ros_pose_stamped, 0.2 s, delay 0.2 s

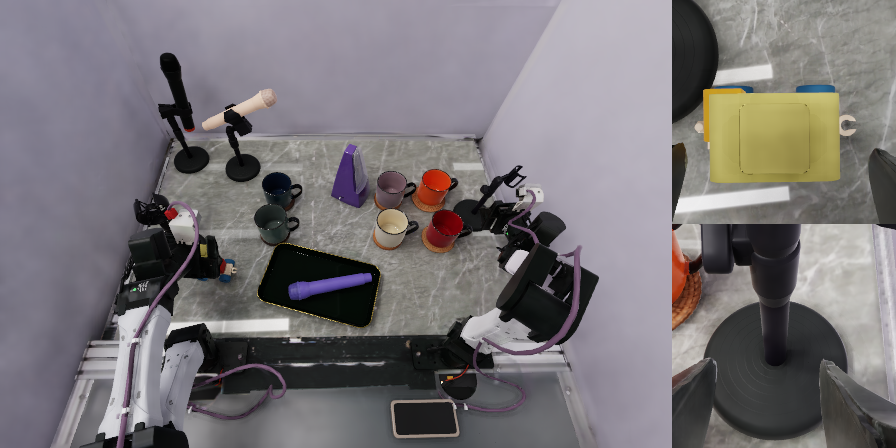R 364 -462 121, 97 4 -22, 4 -100 -1, 52. L 219 320 128, 76 -9 -65, -11 -99 2, 88. Camera -124 7 858, 51 -3 -86, -2 -100 2
right_pose: {position: {x: 0.3640, y: -0.4624, z: 0.1207}, orientation: {x: -0.782, y: -0.015, z: -0.624, w: 0.016}}
right_gripper: {position: 0.0523}
left_pose: {position: {x: 0.2188, y: 0.3201, z: 0.1283}, orientation: {x: 0.907, y: -0.044, z: 0.418, w: 0.031}}
left_gripper: {position: 0.0884}

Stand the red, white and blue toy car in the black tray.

right_gripper: {position: 0.0517}
left_pose: {position: {x: 0.2278, y: 0.3217, z: 0.1221}, orientation: {x: 0.907, y: -0.040, z: 0.418, w: 0.025}}
left_gripper: {position: 0.0889}
